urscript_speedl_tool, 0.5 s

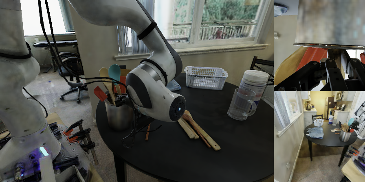R -82 331 576, -53 33 78, -81 6 -58, 17. Camera 505, -2 47 88, 100 3 0

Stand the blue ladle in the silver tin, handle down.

speedl(in_tool([-0.001, 0.001, 0.001, 0.00, 0.00, 0.00]), a=5)
rq_move(254)
